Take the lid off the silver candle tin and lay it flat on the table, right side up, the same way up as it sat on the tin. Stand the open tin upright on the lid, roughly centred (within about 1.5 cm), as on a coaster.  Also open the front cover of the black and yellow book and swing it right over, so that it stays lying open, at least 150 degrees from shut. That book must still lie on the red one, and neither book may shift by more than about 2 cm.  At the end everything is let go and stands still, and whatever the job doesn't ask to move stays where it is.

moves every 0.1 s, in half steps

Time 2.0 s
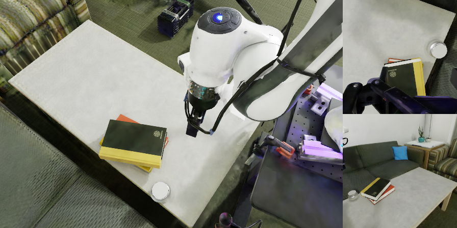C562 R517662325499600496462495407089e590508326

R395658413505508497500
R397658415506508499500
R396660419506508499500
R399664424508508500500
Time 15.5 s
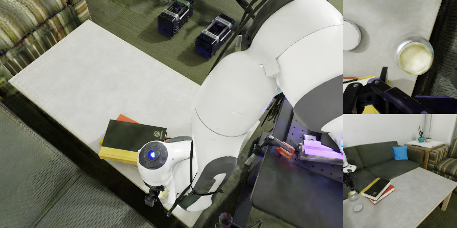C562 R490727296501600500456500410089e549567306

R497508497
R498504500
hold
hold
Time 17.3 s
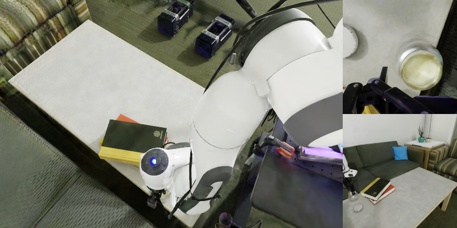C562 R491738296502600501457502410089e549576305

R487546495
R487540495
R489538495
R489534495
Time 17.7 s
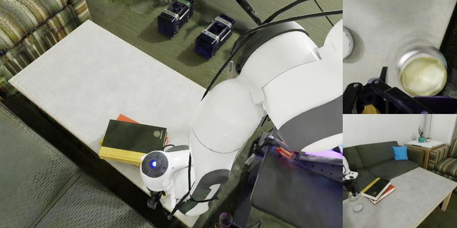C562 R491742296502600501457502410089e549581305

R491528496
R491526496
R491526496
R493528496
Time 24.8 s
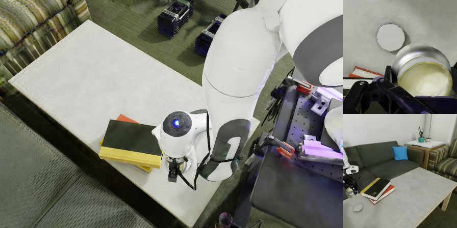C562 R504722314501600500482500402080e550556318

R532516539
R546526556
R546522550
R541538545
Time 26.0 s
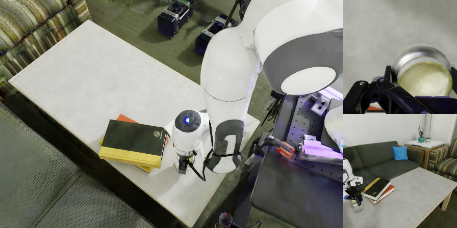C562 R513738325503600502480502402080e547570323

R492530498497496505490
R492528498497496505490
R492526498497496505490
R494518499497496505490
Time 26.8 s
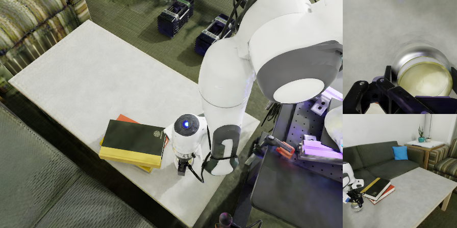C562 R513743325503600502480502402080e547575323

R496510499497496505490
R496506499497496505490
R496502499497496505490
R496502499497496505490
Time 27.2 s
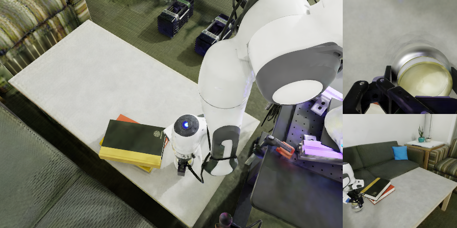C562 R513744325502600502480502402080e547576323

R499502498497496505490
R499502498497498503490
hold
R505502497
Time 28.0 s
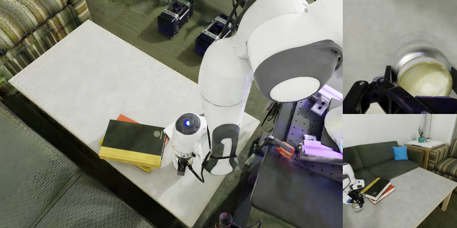C562 R512744325500600500482500402080e547577325

R505502497
R505502497500500500514
R505500497500500500510
R505502497500500500510
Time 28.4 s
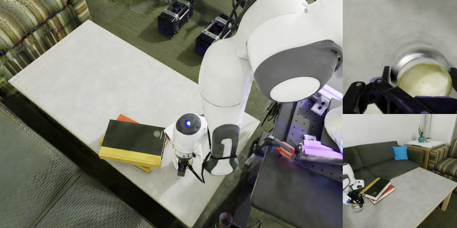C562 R512744325500600500481500402084e547577324

R502500499500500500505
hold
R497496505
R495496505
R497496505
R497496505
R497496505
R497496505
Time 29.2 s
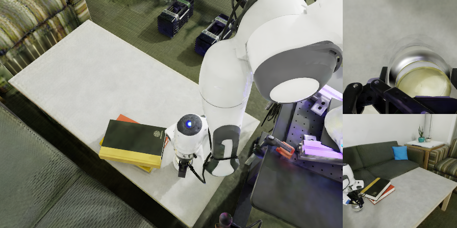C562 R513745324500600500481500402089e547577324

R497484503
R498472501
R498444500
R504418499
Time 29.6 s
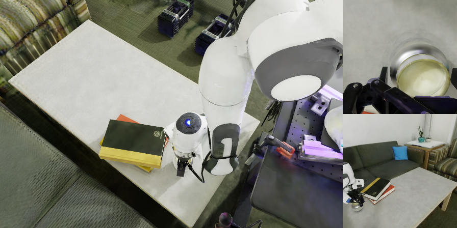C562 R511742325499600500481500402089e547574325

R505386505
R503360511
R486380534484498498500
R488412540478498497500
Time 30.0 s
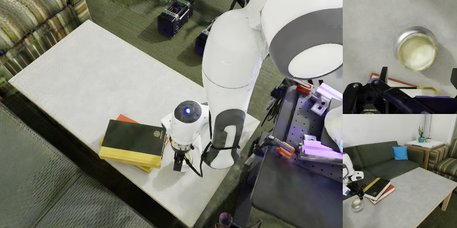C562 R507727327496600498482498402089e549562329

R473442559464498497500
R478466556467498498500
R452484571456498502500
R455494551467498502500
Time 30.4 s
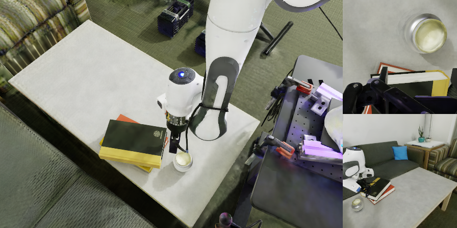C562 R503720337496598482481481404089e556559354

R423504562455498506500
R414512568453498507500
R402518573449498508500
R416522566459500509500
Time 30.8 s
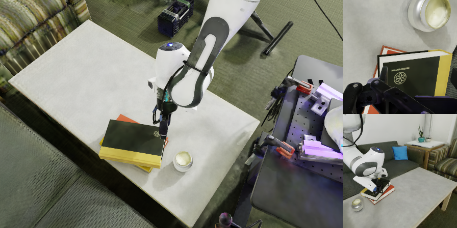C562 R495718346494593464483463409089e566565374

R431526549468500507500
R455528518481500504500
R468524494487498501500
R477518484494498499500
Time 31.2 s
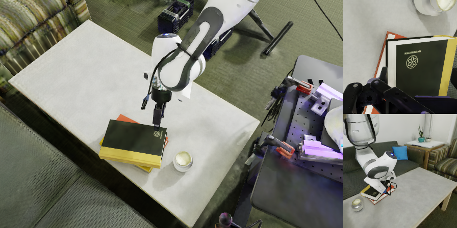C562 R488720353490587452485451414089e572576382

R485512486
R491510494
R494508499
R496508501
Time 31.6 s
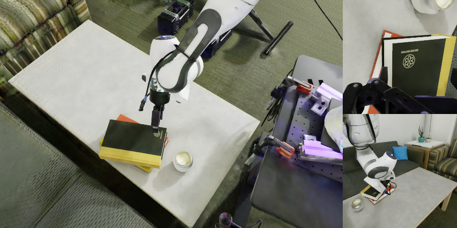C562 R487721352491587451485450414089e571577381

R496506501
R498506500
hold
hold
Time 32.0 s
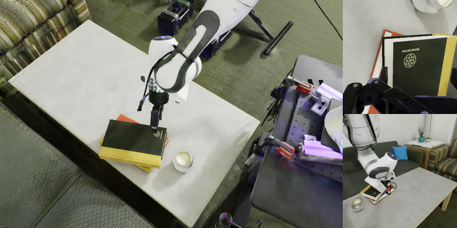C562 R486722352491587451485450415089e571578381

hold
hold
hold
hold
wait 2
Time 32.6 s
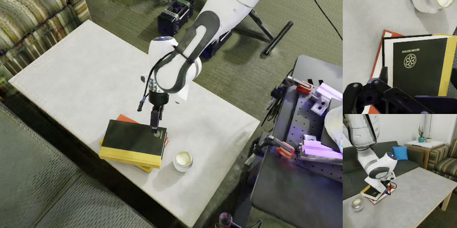C562 R486722352491587451485450415089e571579381

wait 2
R498504501
R491510502
R477524503
R465540502
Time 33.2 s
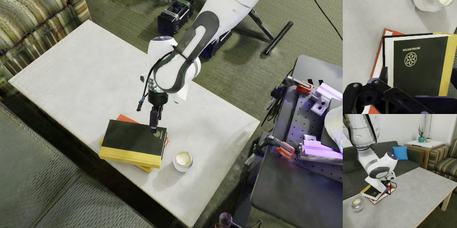C562 R485722352491587451485450415089e570580380

R457556500
R453566499500502500500
R462562495
R473554491
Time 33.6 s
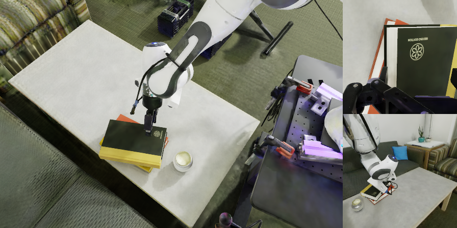C562 R480729351491587451485451414089e567587377

R483538486
R488526483
R490512481
R490504481
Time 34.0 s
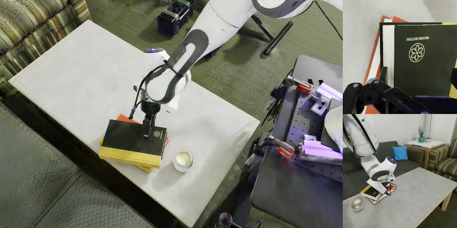C562 R478732348492587451485450415089e566591374

R492494484
R493486486e487480487
R494478490e488472489
R494470490
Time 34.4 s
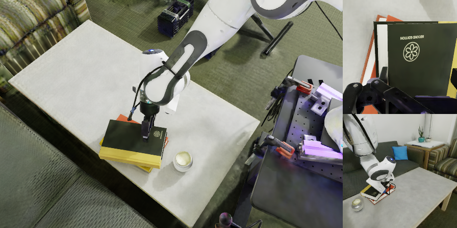C562 R477731347492587451483450415089e565590373

R497464489
R501458488
R503454486
R504452484
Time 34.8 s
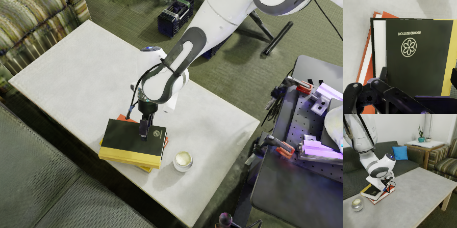C562 R476728347492587451484451415089e564587373

R504450483
R505450481
R507454479
R507456479
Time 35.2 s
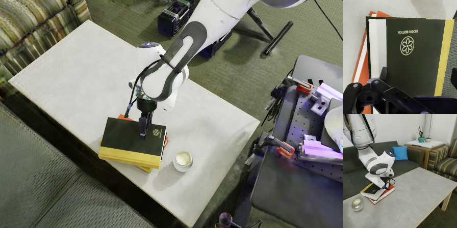C562 R476722346492587452485451414089e564582373

R507466481
R506476483
R508482485
R508486485
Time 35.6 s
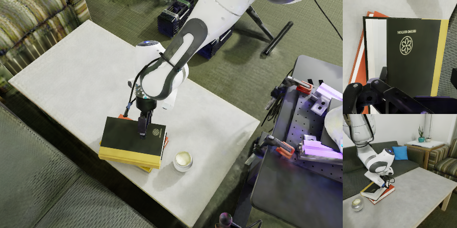C562 R476720345493587452485451414089e564580373

R508488485
R508488485
R507490487
R509492490
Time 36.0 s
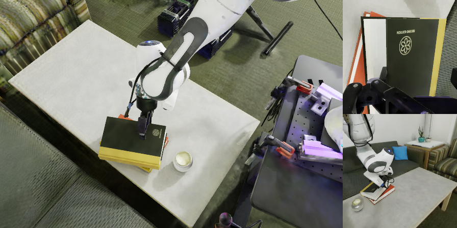C562 R476719344491587452483451415089e564578374

R508496494
R505500495
hold
hold
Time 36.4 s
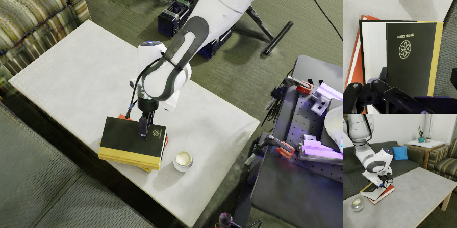C562 R477718343491587451483450415089e564577374

R497502503
R497502505
R495502505
R495502505
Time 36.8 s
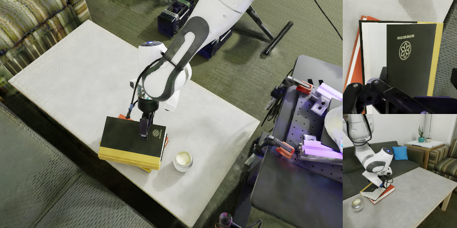C562 R477718343491587451484450415089e564577374

R495502505
R495502505
R495502505
R497506512500504500500
R500510518500506500500
R498516516500506500500
R498524510
R496528499
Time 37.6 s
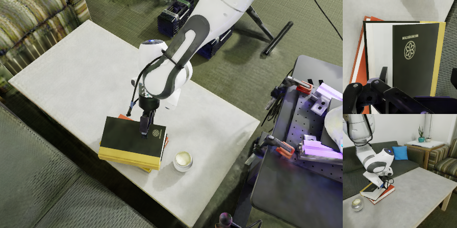C562 R478719345491587451482450415089e565577375

R494532490
R491528487
R487522485
R485506484
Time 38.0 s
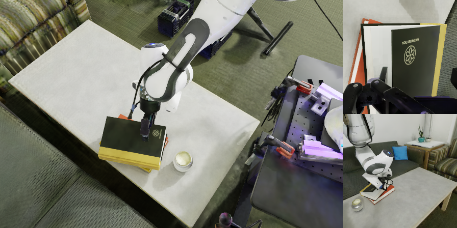C562 R478721343491586451482450415089e565579374

R485494486
R485476484
R488462483
R490442475
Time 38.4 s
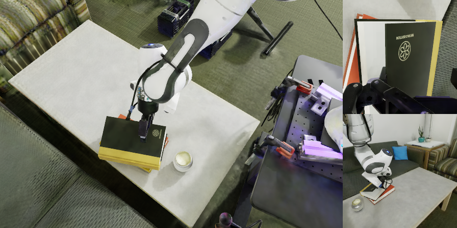C562 R476719341489586450483449415089e564578374

R492426463
R493410445
R494402431
R493404408503504497500
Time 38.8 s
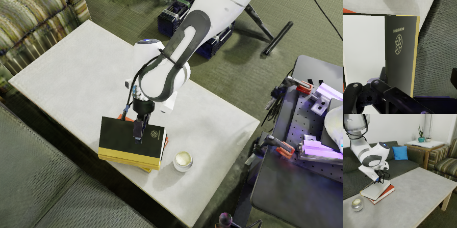C562 R473707335489586449484448416089e563570372

R491412391505504495500
R490432372512504495500
R487450359518504492500
R484476352523504491500
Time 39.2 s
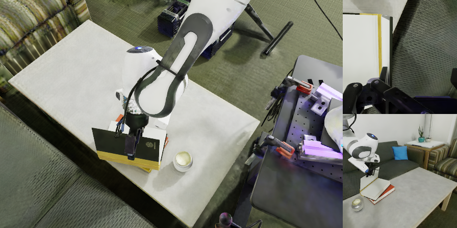C562 R470698319489586451484450415089e560562365

R482496354525504492500
R479524363527504492500
R475546375527504492500e448516341
R469572390526504494500
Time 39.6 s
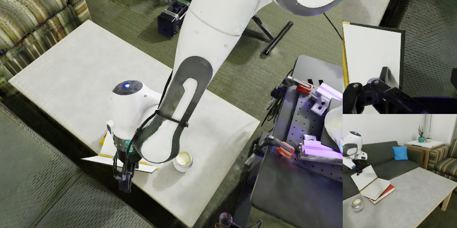C562 R468700293493592461483461410089e552561343

R463592398526506496500
R461614413523506497500
R464634428521506497500
R469638451519506496500
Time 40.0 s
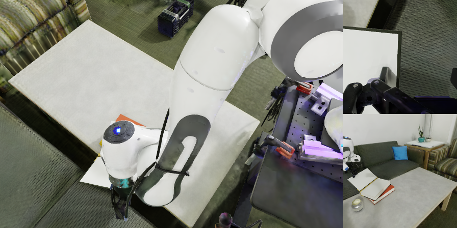C562 R466710280495596471482470406089e547567325

R473636469517506496500
R477614484514504495500
R479592493511504497500
R484560500509504496500
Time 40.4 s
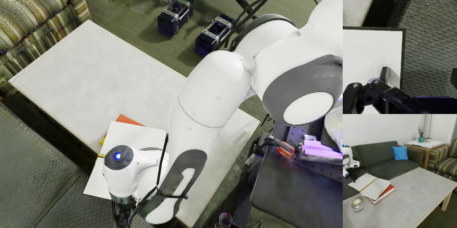C562 R464727275495597477481476405089e547583315

R486538505507504496500
R491522504505502495500
R495516503505502495500
R499514504505502495500
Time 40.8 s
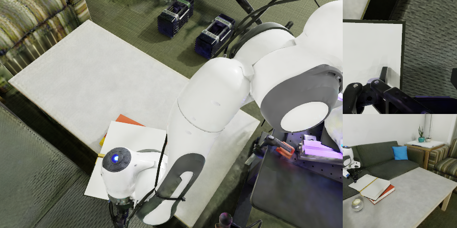C562 R462729275494597477481477405089e547587314

R503516503505502495500
R503516503505502497500
R502514500
R502508500
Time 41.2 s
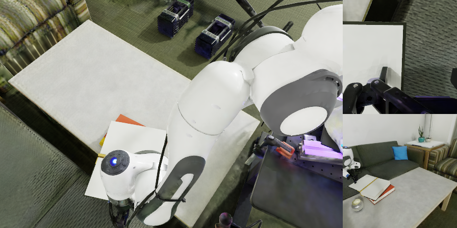C562 R462731276496598479480479404089e548589314

hold
hold
R500496502
R500496502
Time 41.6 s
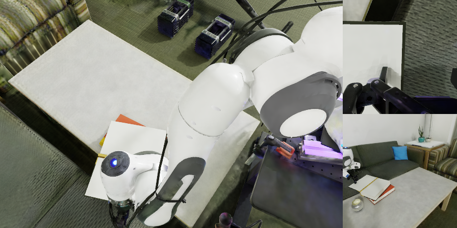C562 R462731276496598480479479404089e548589313

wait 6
R502486500
R502476500
R502442500
R506410501
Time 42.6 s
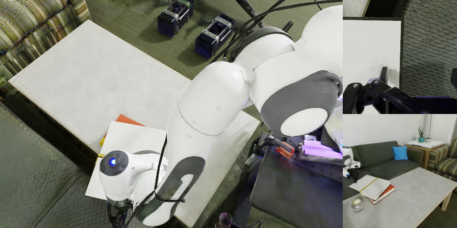C562 R461729276495598480480479404089e547587314

R510386500
R518370502
R524388502
R532412504
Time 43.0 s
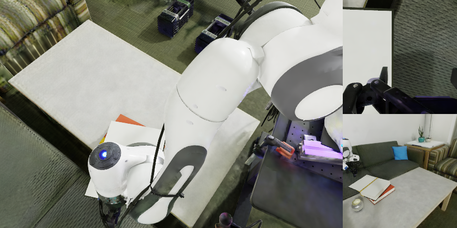C562 R458713276494598480480480404089e547575314

R534446502
R533472500
R529488499
R524492495
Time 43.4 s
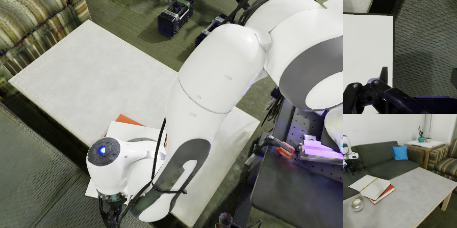C562 R460710276495598481480480404089e548569315

R517492496
R514488495
R510488494
R507490496
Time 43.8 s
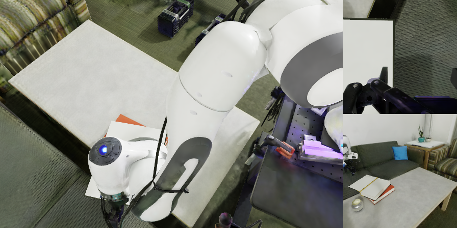C562 R462709276496598480480480404089e548568315

R503494497
hold
hold
R496504499
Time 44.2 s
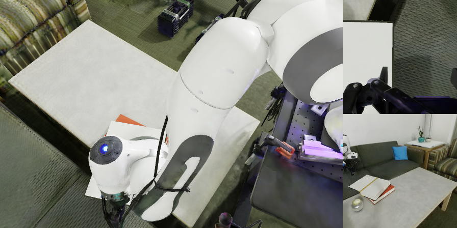C562 R463708276497598480480480404089e548567316

R496504499
R496502499
R496502499
R496502499
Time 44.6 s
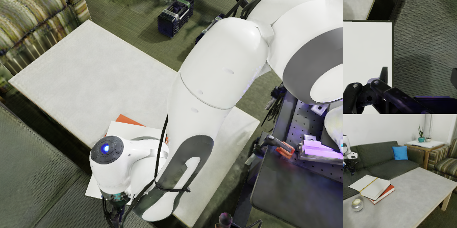C562 R463708276496598480479479404089e548567316

R496502499
R496502499
R496502499
R496502499
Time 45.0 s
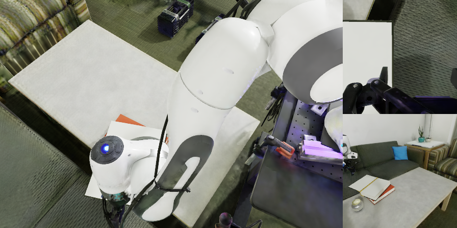C562 R463708276496598480479479404089e548567316

R496502499
R496502499
R496502499
R496502499
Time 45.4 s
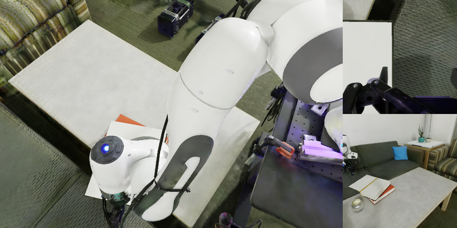C562 R463708276496598480479479404089e548567316

R496502499
R496502499
R498504500
R498504500
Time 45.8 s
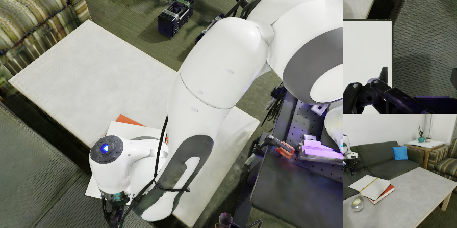C562 R462708276496598480479479404089e548567316

R500504500
done
